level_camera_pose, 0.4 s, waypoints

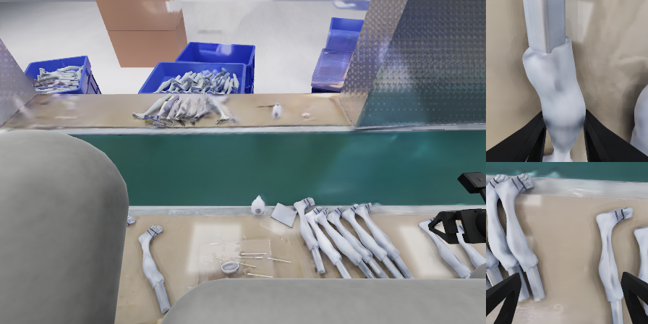R 494 516 286, -2 88 47, 100 -1 7, 88. L -499 649 265, 2 100 -7, 98 0 20, 32. Base. Camera 676, 0 72 69, 100 0 0
R623629322498588547600499507088 L375662316502600493598500520032 B500500500

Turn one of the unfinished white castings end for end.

R623629322498588547600498507090 L375663317501600494598500520054
